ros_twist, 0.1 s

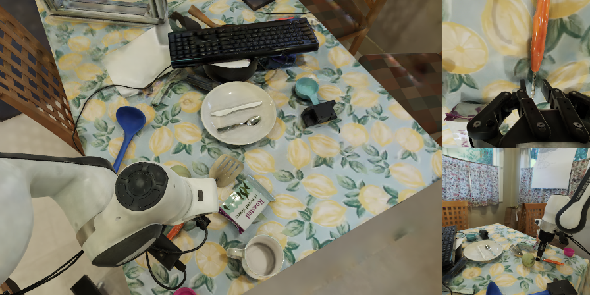R 547 -5 14, 17 1 -99, -6 100 0, 27. Camera 462 -176 717, 34 29 -89, 66 -75 0

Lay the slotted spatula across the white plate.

twist: {linear: {x: -0.004, y: -0.007, z: 0.004}, angular: {x: 0.00, y: 0.00, z: 0.00}}
gripper: {position: 0.000}
